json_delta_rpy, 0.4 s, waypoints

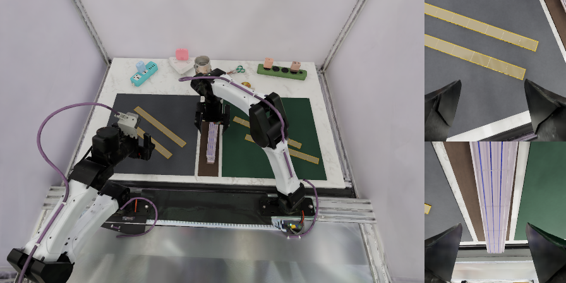R 296 -24 74, -1 0 -100, -7 -100 0, 84. L 204 233 141, 81 -29 -51, -34 -94 0, 84. Camera -199 -35 866, 49 1 -87, 1 -100 -1

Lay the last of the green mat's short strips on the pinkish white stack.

{"right": {"position": {"x": -1.2, "y": -2.0, "z": 22.2}, "rotation": {"roll": -0.3, "pitch": -0.1, "yaw": 0.4}, "grip": 1.00}, "left": {"grip": 1.00}}
